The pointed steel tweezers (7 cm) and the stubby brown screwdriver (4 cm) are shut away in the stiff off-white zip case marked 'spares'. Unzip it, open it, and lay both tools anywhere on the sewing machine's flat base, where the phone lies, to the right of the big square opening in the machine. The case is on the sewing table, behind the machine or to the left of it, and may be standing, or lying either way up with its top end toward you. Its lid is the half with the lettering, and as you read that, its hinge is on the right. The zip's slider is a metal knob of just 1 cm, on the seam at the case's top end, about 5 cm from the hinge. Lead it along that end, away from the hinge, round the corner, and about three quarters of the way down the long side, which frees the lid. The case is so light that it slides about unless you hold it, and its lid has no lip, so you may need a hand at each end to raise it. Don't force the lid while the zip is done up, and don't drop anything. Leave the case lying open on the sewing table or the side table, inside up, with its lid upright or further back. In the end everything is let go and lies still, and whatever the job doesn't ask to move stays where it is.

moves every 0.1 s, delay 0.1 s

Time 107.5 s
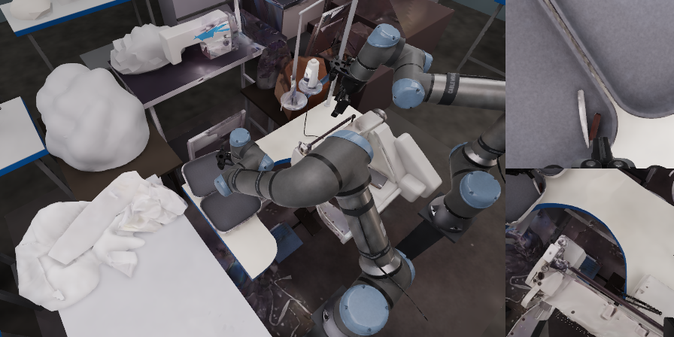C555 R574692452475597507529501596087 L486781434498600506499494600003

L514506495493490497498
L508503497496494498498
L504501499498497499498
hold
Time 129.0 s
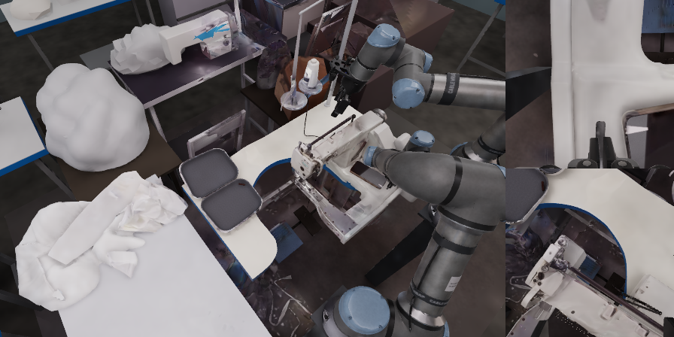C555 R574692452475597507529501596087 L653781424500600500438500578007

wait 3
L499503500
L499506500
L499509500
L499512499
L499512499
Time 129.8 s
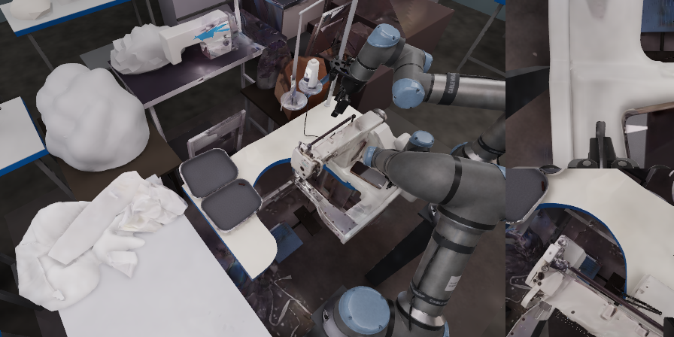C555 R574692452475597507529501596087 L653782424500600500438500578007

L499512499
L499511499
L500510499
L500509499
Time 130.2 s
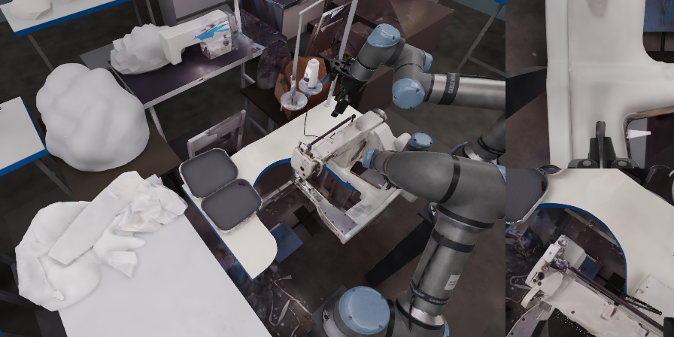C555 R574692452475597507529501596087 L653784424500600500438500578007

L500508499
L500508499
L500507499
L500507499
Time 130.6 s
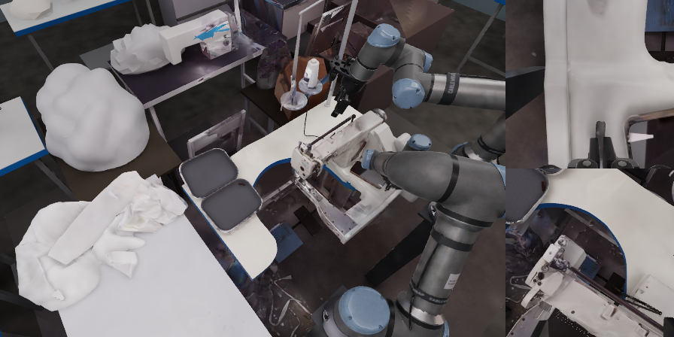C555 R574692452475597507529501596087 L653786424500600500438500578007

L500506499
L500506498
L500505498
L500505498
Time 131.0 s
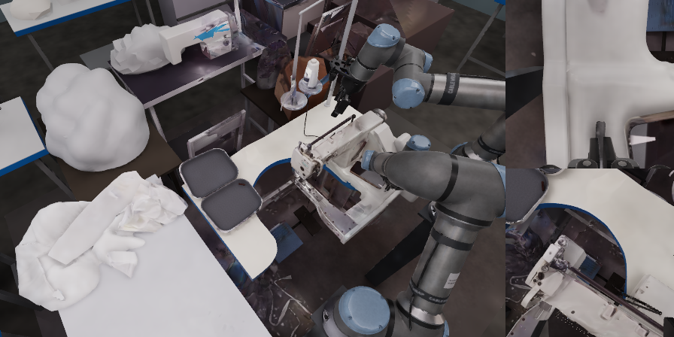C555 R574692452475597507529501596087 L653787424500600500438500578007

L500505499
L500505499
L500505499
L500505499
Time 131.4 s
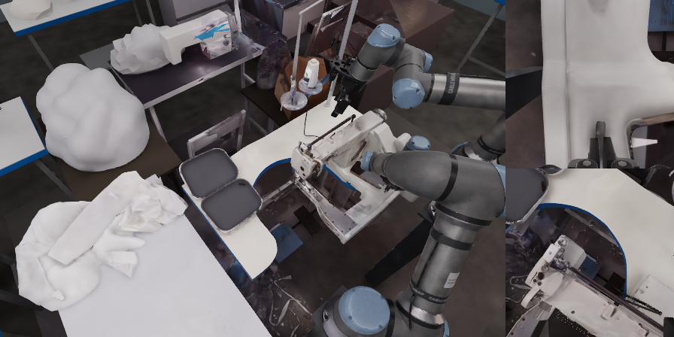C555 R574692452475597507529501596087 L653788424500600500438500578007

L500505499
L500505499
L500504499
L500503499
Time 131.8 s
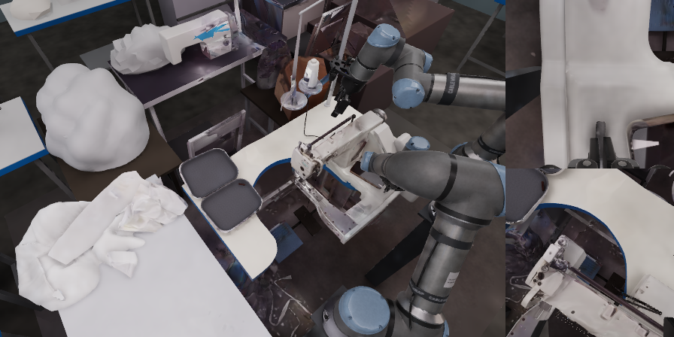C555 R574692452475597507529501596087 L653789424500600500438500578007

L500502499
L500501499
L500501499
hold
L500501499500500500514
L500500499500500500509
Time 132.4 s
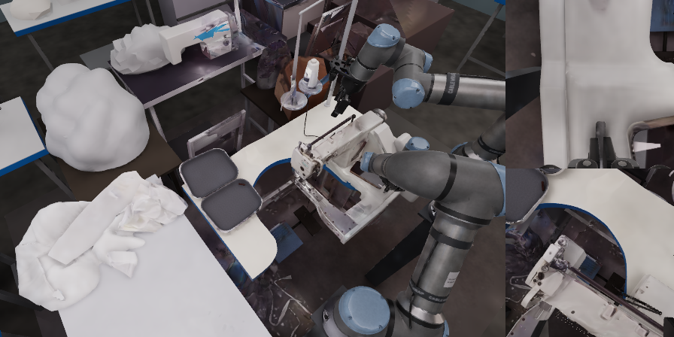C555 R574692452475597507529501596087 L653790424500600500438500578007

L500500499500500500509
L500500500500500500509
L500499500501500500506
hold
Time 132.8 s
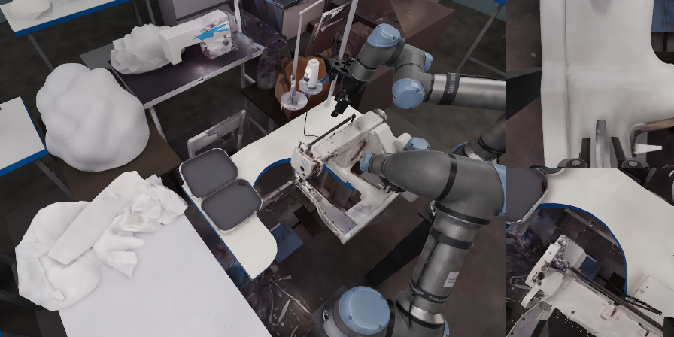C555 R574692452475597507529501596087 L653790424500600500438500578015

hold
hold
hold
hold
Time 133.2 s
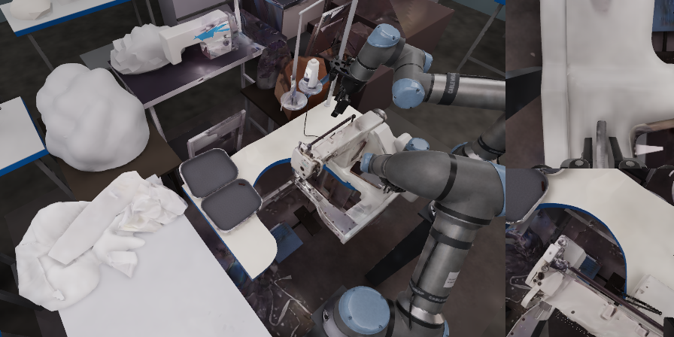C555 R574692452475597507529501596087 L653790424500600500438500578015

hold
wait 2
L500495500
L500489500
L500483500
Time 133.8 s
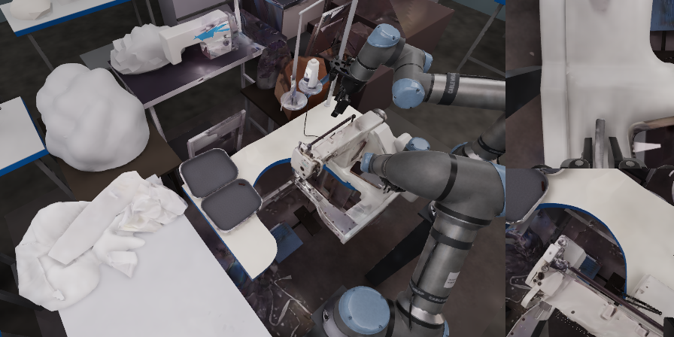C555 R574692452475597507529501596087 L653789424500600500438500578015

L500479500
L500476501
L500476501
L500475501
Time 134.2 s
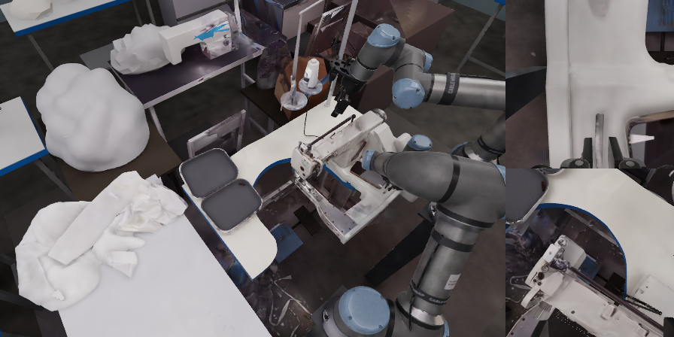C555 R574692452475597507529501596087 L653784424500600500438500578015

L500478501
L500484500
L500490500
L500494500
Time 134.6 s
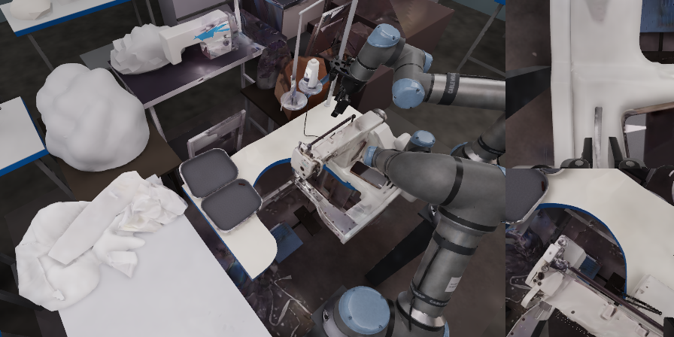C555 R574692452475597507529501596087 L653779424500600500438500578015

L500497501
hold
hold
hold
